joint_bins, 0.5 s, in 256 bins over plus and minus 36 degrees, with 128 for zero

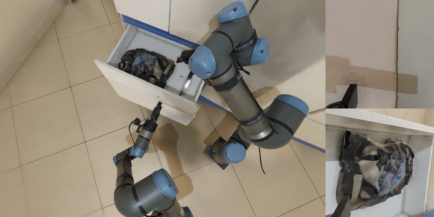R joints -86 -97 -49 -262 -105 73, 482 -337 612, 63 30 -72, 65 32 69, 88. L joints -106 -129 -111 60 37 -91, 497 -204 322, 34 -94 0, 0 0 100, 78. Camera 293 -14 1269, 18 -19 -97, -71 -70 0

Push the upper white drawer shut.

128 128 128 128 128 128 255 121 123 140 122 136 128 254
